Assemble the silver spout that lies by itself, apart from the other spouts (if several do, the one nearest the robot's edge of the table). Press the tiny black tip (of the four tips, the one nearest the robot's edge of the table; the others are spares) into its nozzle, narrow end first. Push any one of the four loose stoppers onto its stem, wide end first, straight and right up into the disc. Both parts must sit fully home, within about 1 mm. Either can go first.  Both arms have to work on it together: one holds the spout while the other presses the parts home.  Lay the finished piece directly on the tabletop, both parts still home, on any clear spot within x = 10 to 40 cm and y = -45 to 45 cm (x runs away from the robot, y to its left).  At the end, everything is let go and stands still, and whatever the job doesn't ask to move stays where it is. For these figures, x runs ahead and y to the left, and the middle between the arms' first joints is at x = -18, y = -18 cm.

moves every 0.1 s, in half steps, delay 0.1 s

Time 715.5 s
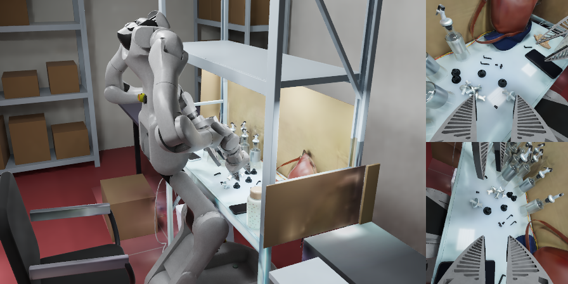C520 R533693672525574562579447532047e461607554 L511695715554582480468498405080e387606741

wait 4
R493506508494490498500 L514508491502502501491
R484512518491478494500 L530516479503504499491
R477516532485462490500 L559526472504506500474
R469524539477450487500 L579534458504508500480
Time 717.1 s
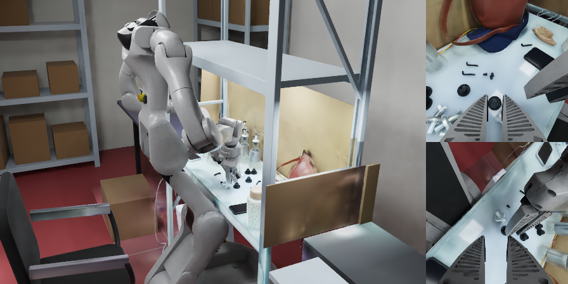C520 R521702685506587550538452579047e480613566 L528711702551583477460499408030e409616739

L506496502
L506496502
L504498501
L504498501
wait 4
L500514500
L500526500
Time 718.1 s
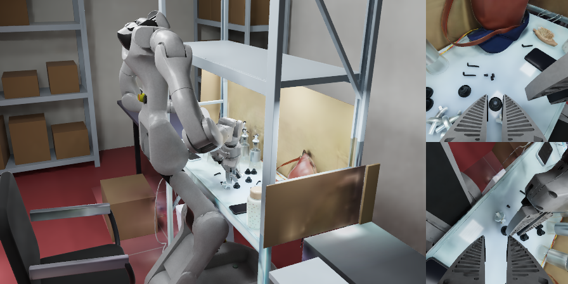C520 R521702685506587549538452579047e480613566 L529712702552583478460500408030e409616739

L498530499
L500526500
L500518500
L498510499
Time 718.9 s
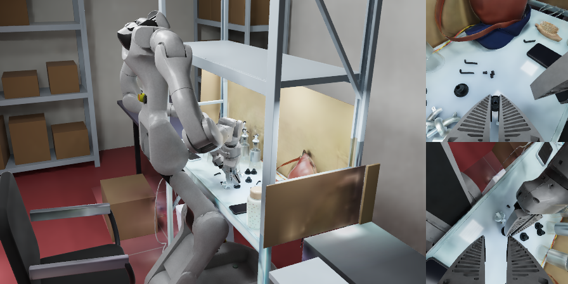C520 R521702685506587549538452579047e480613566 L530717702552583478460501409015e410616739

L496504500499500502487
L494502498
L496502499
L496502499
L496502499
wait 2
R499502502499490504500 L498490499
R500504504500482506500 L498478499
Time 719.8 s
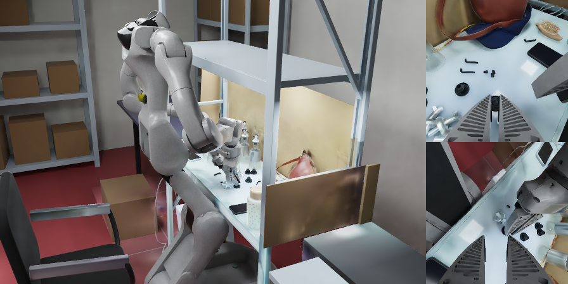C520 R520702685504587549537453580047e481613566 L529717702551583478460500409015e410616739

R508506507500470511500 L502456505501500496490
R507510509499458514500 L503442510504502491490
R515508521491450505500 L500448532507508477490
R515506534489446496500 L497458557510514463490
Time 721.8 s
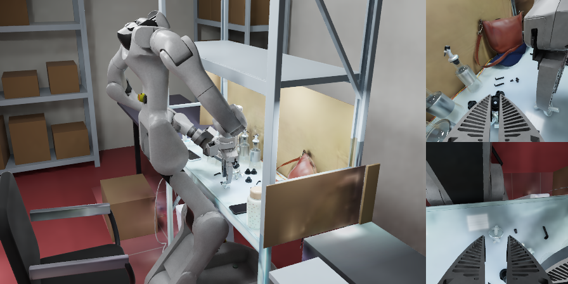C520 R515711700498598520468481593047e505614601 L528700723581554476453534418015e390603748

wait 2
R499512502499500502500
R499524502
R499532504
R498532506497498501500e510494517
R499526504e514492514
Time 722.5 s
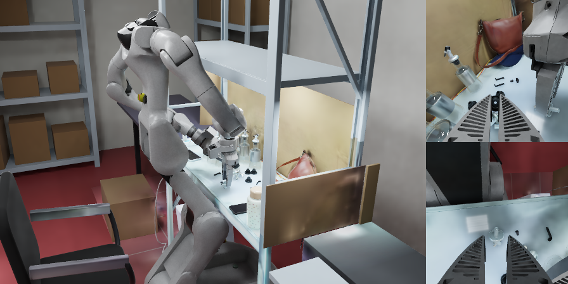C520 R514716700496598519469480593047e505615603 L528700723581554476453534418015e390603748

R512514509
R507508505
R501506503
R504504501501500498460
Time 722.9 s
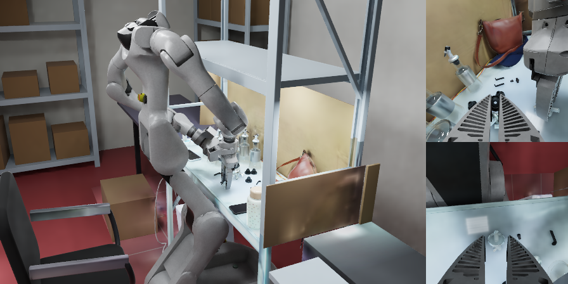C520 R515719701496598519469481593047e506614605 L528700723581554476453534418015e390603748

R502502501501500498460e509496499
R501502498498500499468e509494499
R503500499498500499468
R503502499500500500468
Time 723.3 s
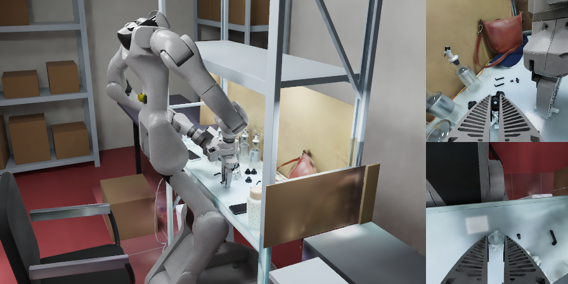C520 R515719701496598519469481593033e507613605 L528700723581554476453534418015e390603748

hold
hold
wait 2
R500480500 L497488501493492497490
R499460504502502501490 L495478502484484492490
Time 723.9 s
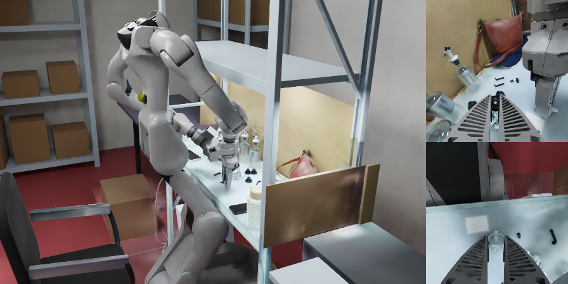C520 R515719701496598519469481593033e507613604 L528699723581553476454533418015e389603747

R503446531517522511490 L486460499471470486490
R506448550529540520490 L478450500461460485490
R506458550532548528490e486504449 L474442496454454482490
R504460551532550532490e479508455 L472438500452452481490
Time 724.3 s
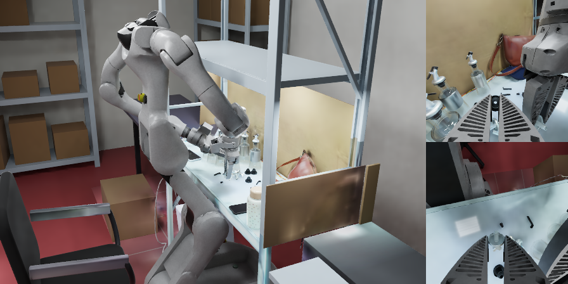C520 R516708709492594534489465593033e506613599 L526690724591540486477518404015e381603738

R530450549530552533490 L472438500452452481490
R535446542527552536490 L473436502452450481490
R546442535522548537490 L485450500457456483490
R550442532519542538490 L492466499465464486490
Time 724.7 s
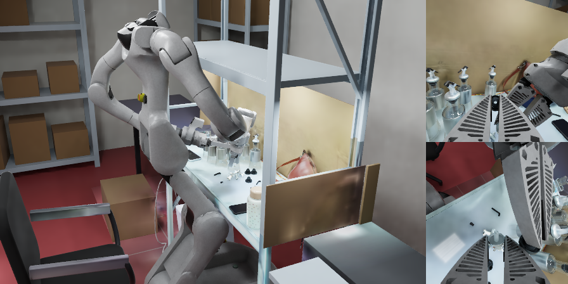C520 R523696720487581557531449580033e503615593 L522677725596525507511486402015e373604722

R543458521514532529490 L508494501480478492490
R529474514510522519490 L521518502493492497490
R508488507504510510490 L518518503
L508504501
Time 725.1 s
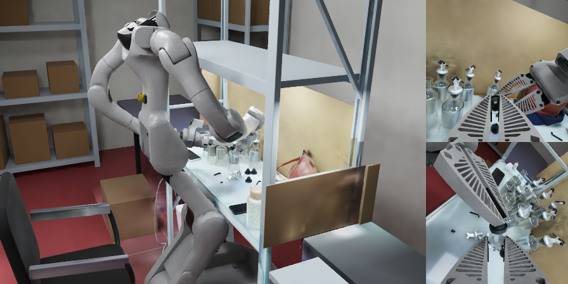C520 R531687724486573567555449567033e502615592 L523676725596522517523474406015e373607713

hold
hold
hold
hold
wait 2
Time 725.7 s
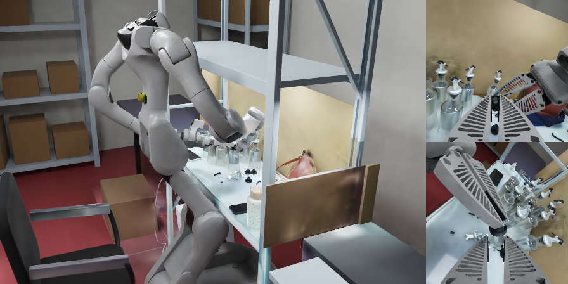C520 R530687725485572568556450566033e502615593 L524676725596522517523474406015e374607713

hold
L498502499499500497490
L494502498
L496504499
L500504500
L503504499
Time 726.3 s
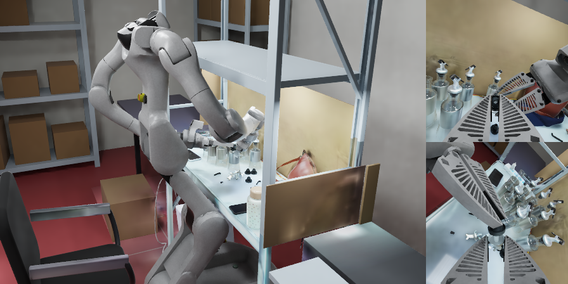C520 R530687725485572568556450566033e502615593 L523677725596521517522473406015e375608713

L504502500
hold
hold
hold
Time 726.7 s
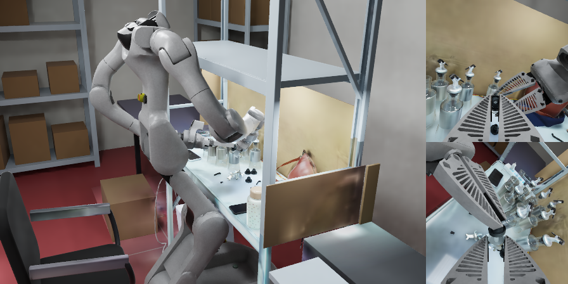C520 R530687725485572568556450566033e502615593 L524677725596521517522473406015e375608713

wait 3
L500502500500500504490
L502504501500500511490
L500506500501500509490
L500504500
L499504502
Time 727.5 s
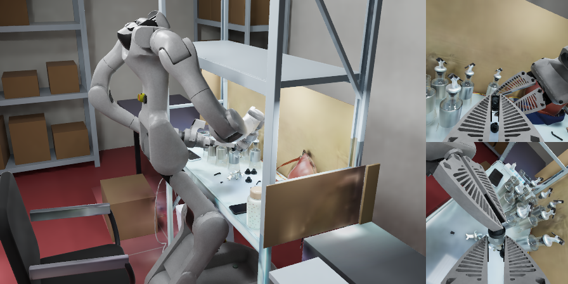C520 R530687725485572568556450566033e502615593 L524677725595524517523474406015e374607713

L501504503
L501506503
L501506503
L499504502
L499504502
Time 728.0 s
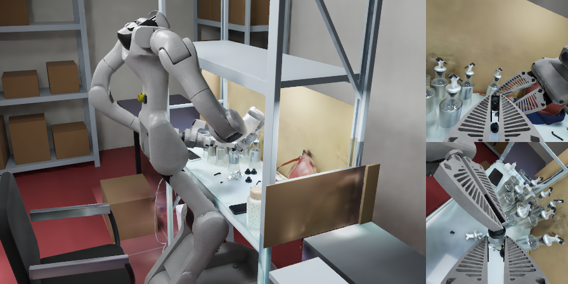C520 R531687725485572567556450566033e502615593 L525677725595524517523474406015e374607713

L499506502
L499506502
L504508501
L506510502
L504510501
R495498502 L501508503
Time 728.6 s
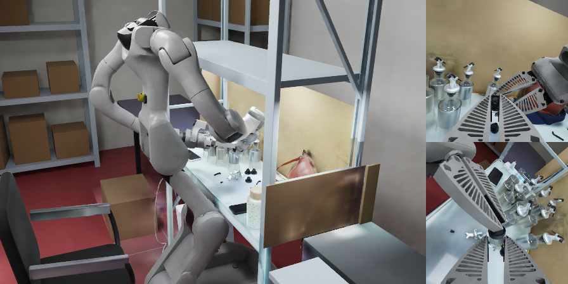C520 R531688724486573567557450566033e502615593 L525678725596524517523474406015e375608713

R494498504 L499506504
R494496504 L499506504
R492496503 L499506504
R492496503 L499504504
R494496504 L499504504
R494496504 L499506504
R494496504 L499506504
R494496504 L499504504
R494496504 L499504504
R494496504 L499504504
R494496504 L499504504
R494496504 L491500505
R494496504 L483494504
R495496502 L488496504
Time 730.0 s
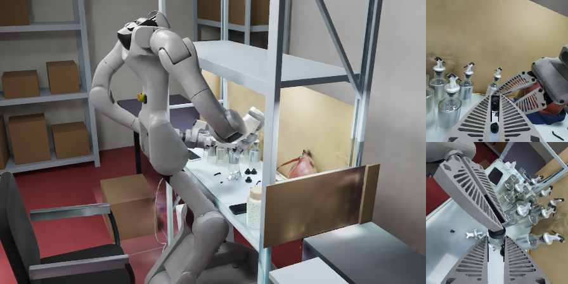C520 R531687724485572567556450566033e502615593 L525678725595525517523474406015e375608713

L493502502
L499502504
L501502503
L501502503
L501504503
L501504503
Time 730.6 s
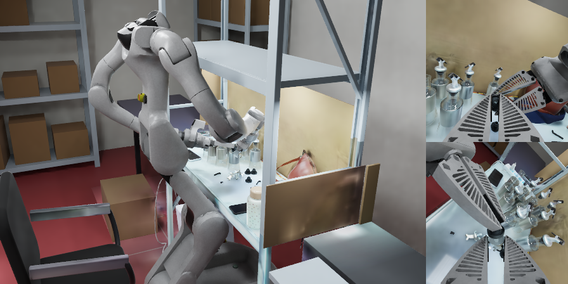C520 R530687725485572568556450566033e502615593 L524678725595525517523474406015e374607713

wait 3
L502502501
hold
L504504501
L506508500
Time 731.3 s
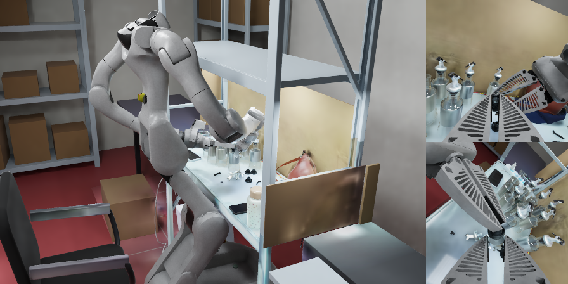C520 R530687725485572568556450566033e502615593 L524678725595525517524474406015e375608713

L504506500
hold
hold
hold
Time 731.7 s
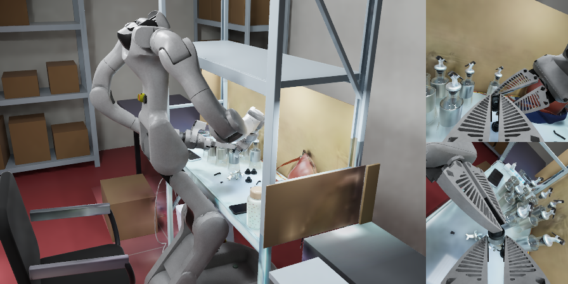C520 R530687725485572568556450566033e502615593 L525679725595525517524474406015e375608713

L505504498
L509508499
L512510498
L512512498
L511512500
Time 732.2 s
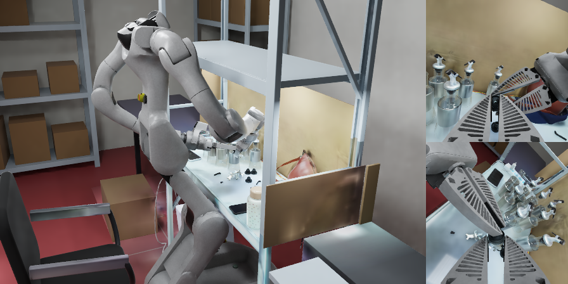C520 R530687725485572568556450566033e502615593 L527681725595525517524474406015e377609713

L509510499
L508510501
L506508500
R497498503 L504506501
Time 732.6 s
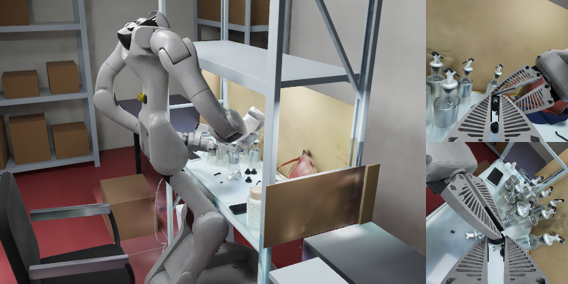C520 R531688724486573567556450566033e502615593 L528682725595525517523474406015e379611713

R494496504 L501504503
R494496504 L501504503
R492496503 L501504503
R492494503 L499504504
R492494503 L499504504
R492496503 L499504504
R491496505 L499504504
R491494505 L499504504
R492494503 L499504504
R492496503 L499504504
R492496503 L499504504
R491494505 L499504504
R491494505 L497500503501500503514
R492496503 L494496504501500503512
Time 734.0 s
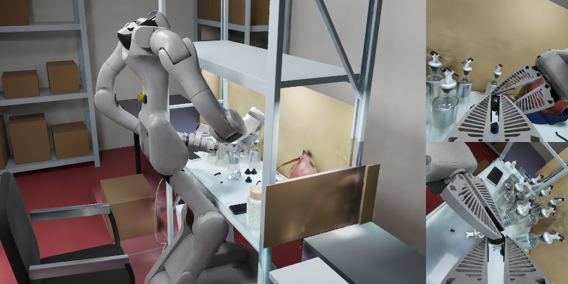C520 R532688724486573567556450566033e502615592 L529683724595525517523474406015e380611713

R492496503 L490492503502500501510
R497498501 L488488502
L477482499508508501500
L467476498516518504500
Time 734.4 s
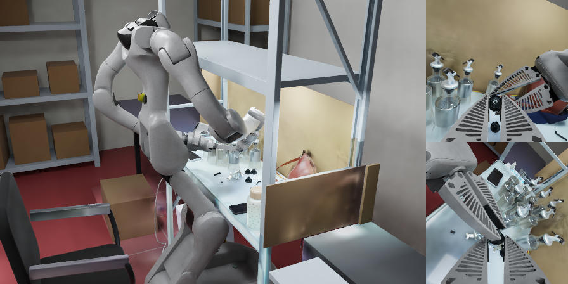C520 R531687724485572568556450566033e502615593 L527681725595525517523475406024e378609714

R501500498499504502490 L470498490529536507500
R503502497500506504490 L480518486539550509500
R506508490499510508490 L485528488543556511500
R510510487497514512490 L487526489545556511500
